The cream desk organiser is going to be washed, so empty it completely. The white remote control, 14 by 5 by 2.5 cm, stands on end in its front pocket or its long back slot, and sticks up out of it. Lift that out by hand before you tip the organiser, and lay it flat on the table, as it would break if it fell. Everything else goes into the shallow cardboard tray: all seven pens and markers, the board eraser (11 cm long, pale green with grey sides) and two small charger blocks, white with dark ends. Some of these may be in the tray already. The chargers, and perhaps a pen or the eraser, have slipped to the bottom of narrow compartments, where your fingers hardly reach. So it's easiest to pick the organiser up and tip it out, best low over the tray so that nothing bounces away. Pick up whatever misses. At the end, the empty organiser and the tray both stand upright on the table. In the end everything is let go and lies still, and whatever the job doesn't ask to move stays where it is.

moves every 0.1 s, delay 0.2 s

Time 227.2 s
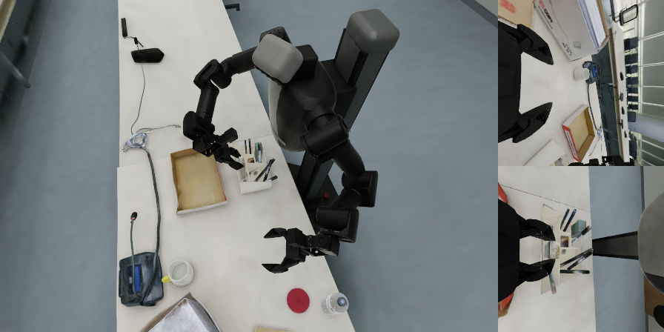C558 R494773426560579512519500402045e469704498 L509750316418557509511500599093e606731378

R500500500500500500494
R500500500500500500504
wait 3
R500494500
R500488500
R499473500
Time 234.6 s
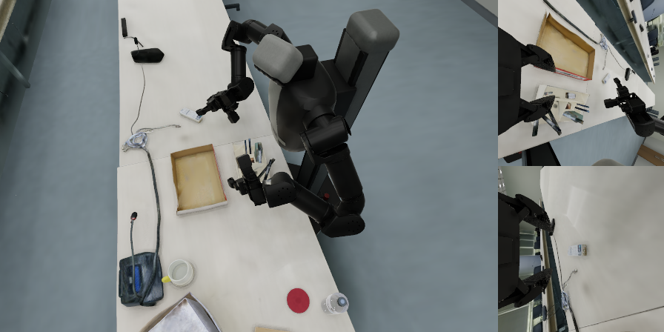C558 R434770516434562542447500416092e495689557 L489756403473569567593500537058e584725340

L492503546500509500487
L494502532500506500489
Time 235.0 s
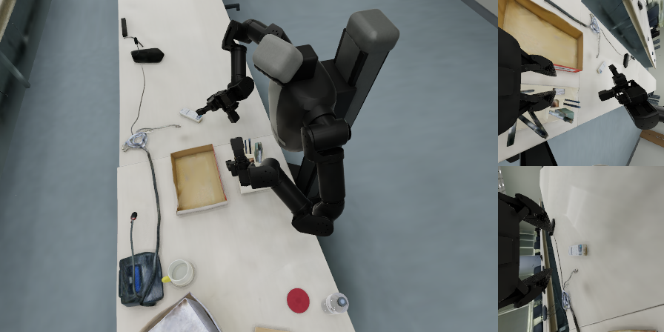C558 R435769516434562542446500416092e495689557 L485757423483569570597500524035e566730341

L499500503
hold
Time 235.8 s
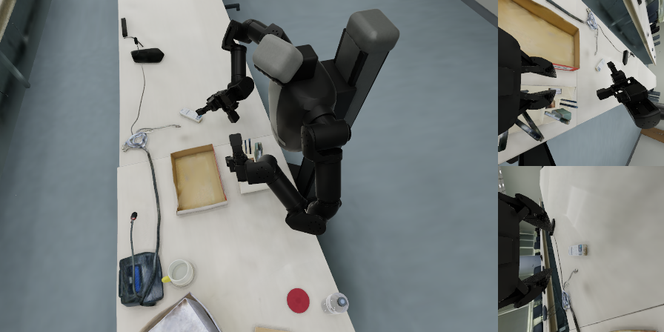C558 R434769516434562542446500416092e495689557 L484759427484569570598500522031e563731343

L504534509
L503532507
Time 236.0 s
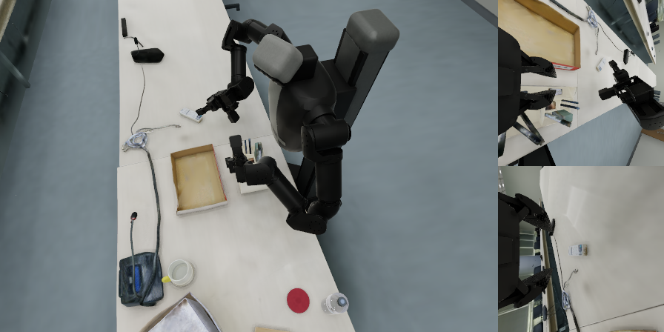C558 R434769516434562542446500416092e495689557 L484764428484569570598501521031e564731343

L502527506
L502524505
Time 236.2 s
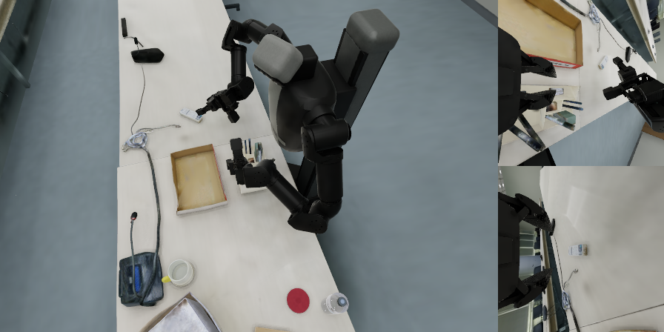C558 R434769516434562542446500416092e495689557 L484770429485569571598501520031e566732345

L502517504
L502511503
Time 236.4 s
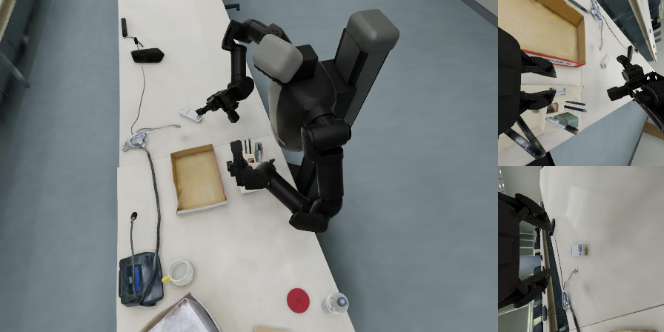C558 R434769516434562542446500416092e495689557 L484775430485569571598501520031e567733346

L501505502500501500469
L501502501500501500469
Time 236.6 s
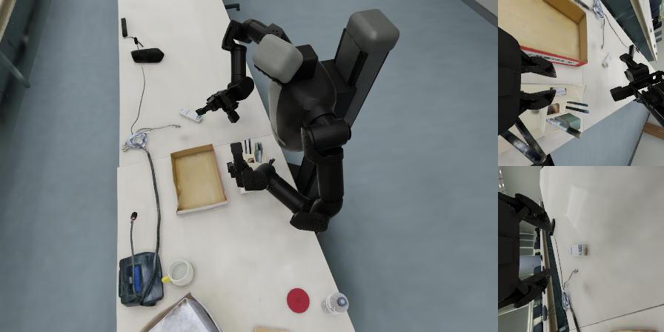C558 R434769516434562542446500416092e495689557 L485779431486569571598500520031e568733346

L500500500500500500479
hold
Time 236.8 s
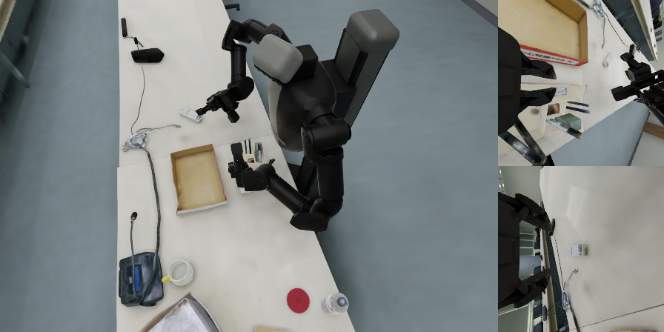C558 R434769516434562542446500416092e495689557 L485779431486569571598500519012e568733347

hold
hold
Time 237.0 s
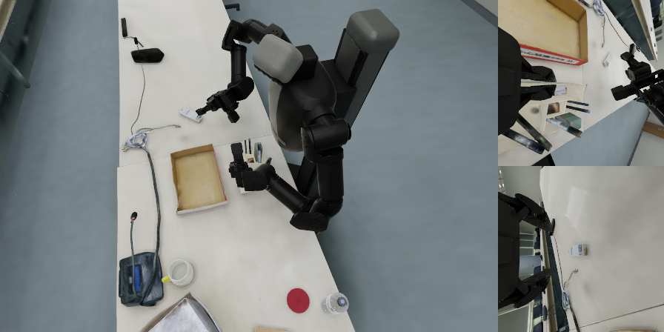C558 R434769516434562542446500416092e495689557 L485779432486569571598500519004e568733347

hold
hold
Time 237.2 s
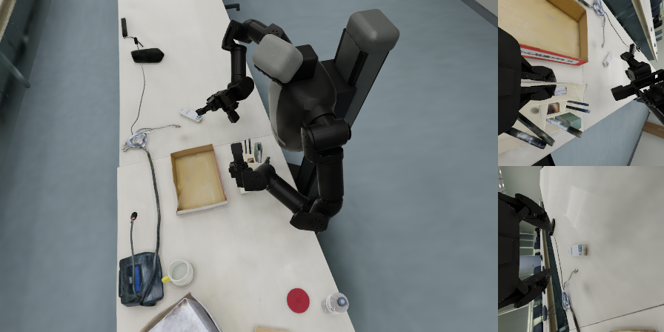C558 R434769516434562542446500416092e495689557 L485779432486569571598500519004e568733347

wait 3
L499496500
L498491500
L497480500
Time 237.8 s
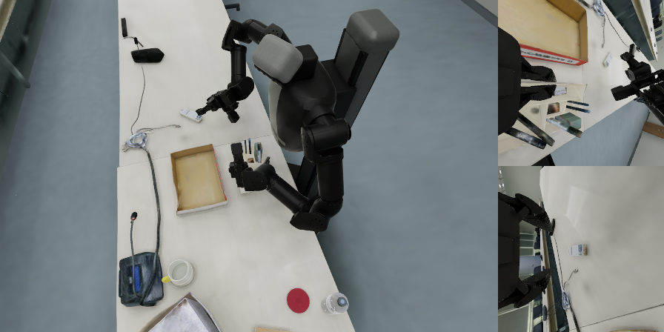C558 R434769516434562542446500416092e495689557 L485779431486569571598500520004e568733347

L496471500
L497466503
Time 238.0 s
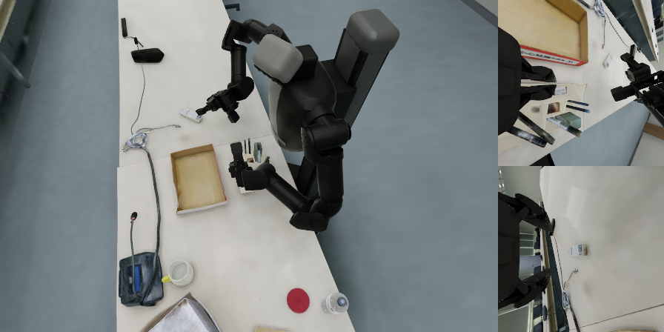C558 R434769516434562542446500416092e495689557 L484778431486570570598500521003e567733347

L497466503
L498473503
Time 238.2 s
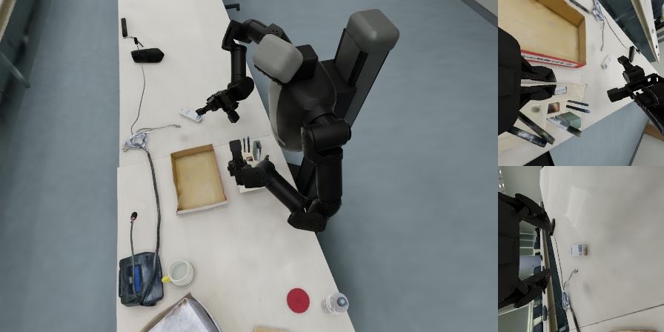C558 R434769516434562542446500416092e495689557 L484773430485570570598500521003e565733346

L499481503
L501490503
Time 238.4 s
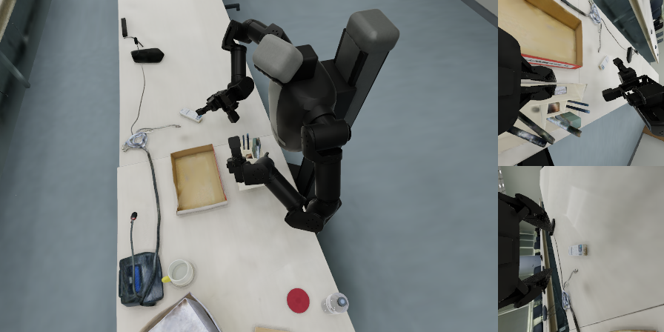C558 R434769516434562542446500416092e495689557 L483767430485570570598500521003e562733346

L502495503
L502497503
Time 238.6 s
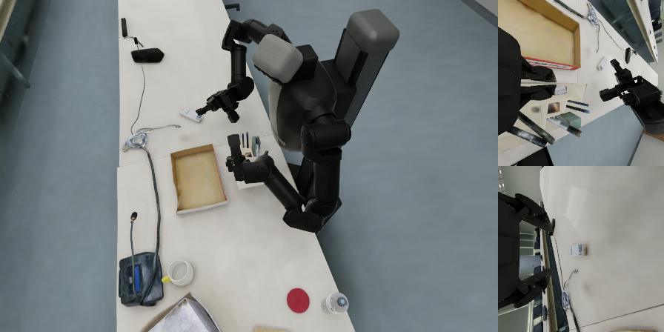C558 R434769516434562542446500416092e495689557 L482764430485570570598500521003e561733346

L502497503
L502497503
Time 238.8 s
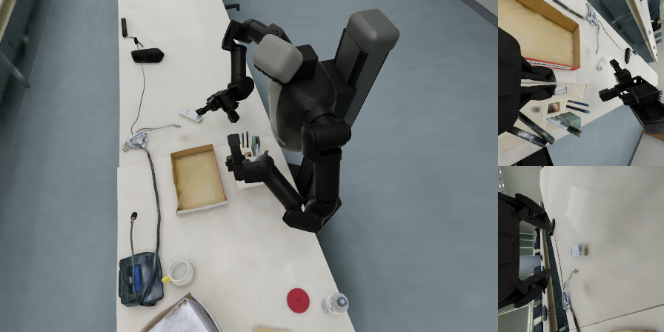C558 R434769516434562542446500416092e495689557 L482764430485570570598500521003e561733346

L503497503
L502498502
L502498502
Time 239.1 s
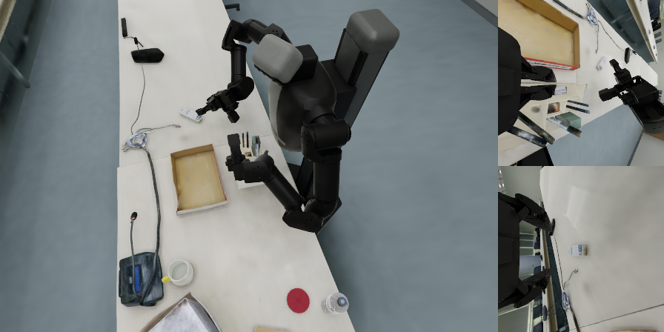C558 R434769516434562542446500416092e495689557 L482764430485570570598500520003e561733346

hold
hold
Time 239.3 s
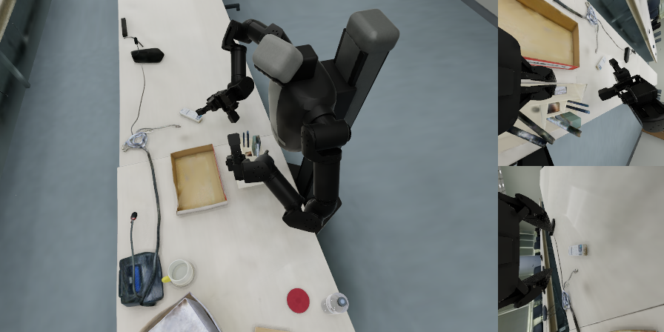C558 R434769516434562542446500416092e495689557 L483764431486570570598500520003e561733346

hold
hold
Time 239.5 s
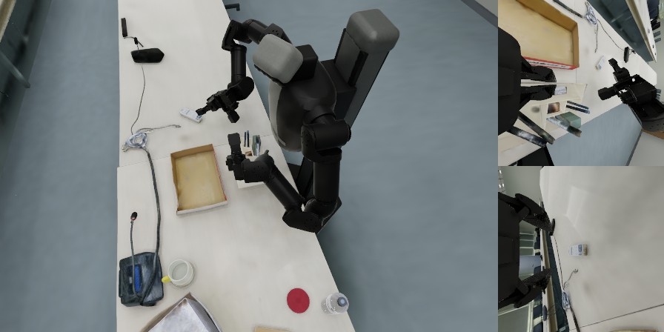C558 R434769516434562542446500416092e495689557 L483763431486570570598500520003e561733346

hold
L495497498
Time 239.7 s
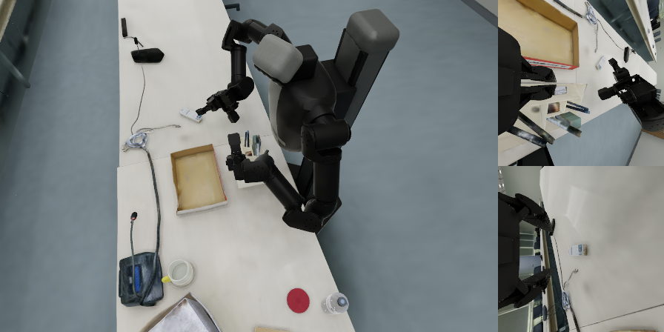C558 R434769516434562542446500416092e495689557 L483763431486570570598500520003e561733346

L491494496500499502498
L480488490499498505498
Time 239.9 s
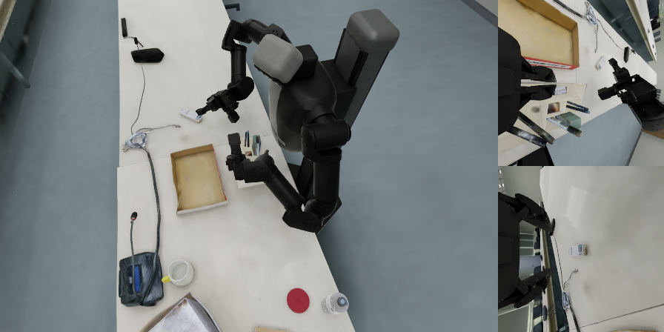C558 R434769516434562542446500416092e495689557 L483763431486569571598500519003e561733346

L473482487498498506498
L462474482498497509498
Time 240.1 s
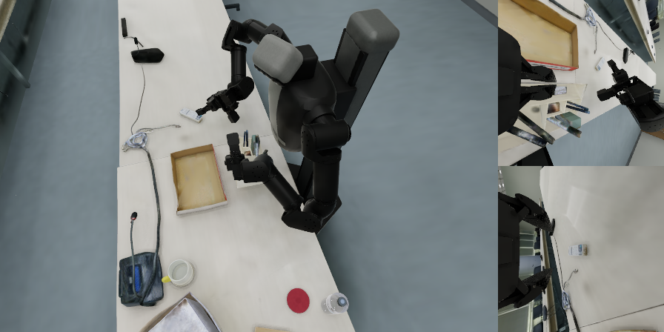C558 R434769516434562542446500416092e495689557 L481761430485569571598501520003e559732346

L455470479498497510498
L450468478497497511498
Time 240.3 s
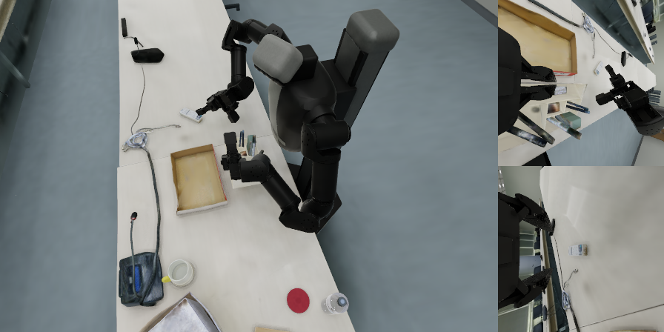C558 R434769516434562542446500416092e495689557 L475757427481569570598506521003e556732345

L448468479497496512498
L446473485497496512498
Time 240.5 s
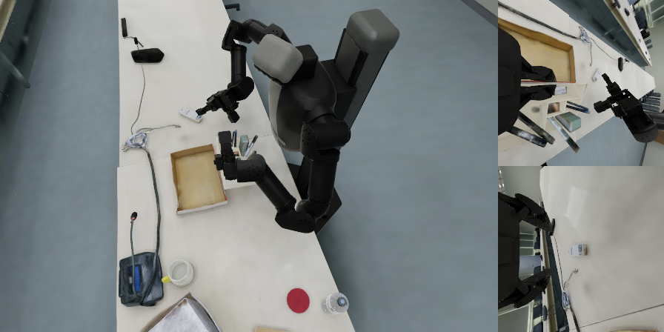C558 R434769516434562542446500416092e495689557 L466751423475569568597513523003e551731344

L444479489497496511498
L442486496497497511498
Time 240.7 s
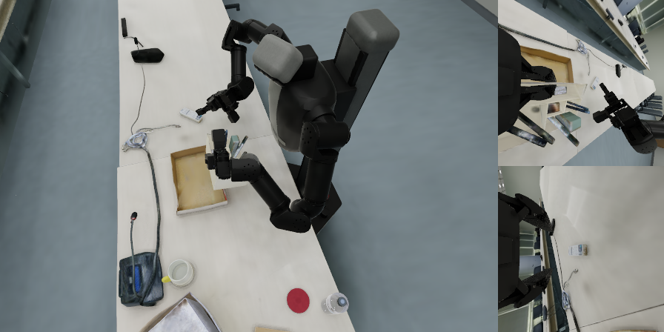C558 R434769516434562542446500416092e495689557 L455745420467567566594522525003e545729344

L442491500498497510498
L451496503498497508498
